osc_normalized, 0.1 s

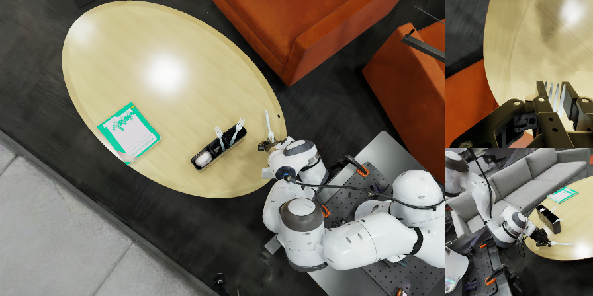R 475 -7 44, 40 -37 -84, 69 72 1, 21. Camera 355 403 1536, 16 -15 -97, -70 -71 0

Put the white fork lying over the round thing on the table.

[-0.004, 0.000, -0.015, 0.000, 0.000, 0.000, 0.99]
